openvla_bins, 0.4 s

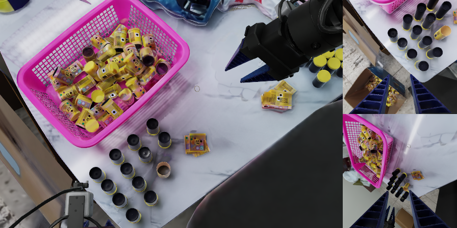R 130 -82 756, -56 25 79, 77 50 39, 42. L -148 219 763, -1 -19 98, 100 -4 1, 41. Camera 899, 0 -33 -94

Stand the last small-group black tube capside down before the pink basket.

done
